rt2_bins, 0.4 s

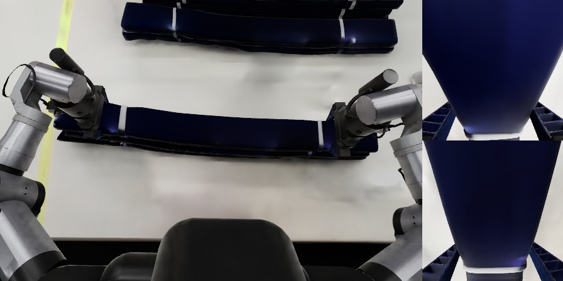R 391 -377 116, 1 1 -100, -100 0 -1, 96. L 438 335 116, 0 0 -100, 100 -8 0, 96. Camera 159 -9 1003, 24 0 -97, 1 -100 0

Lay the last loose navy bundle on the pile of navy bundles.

0 128 128 128 128 128 128 109 129 127 129 128 128 128 108
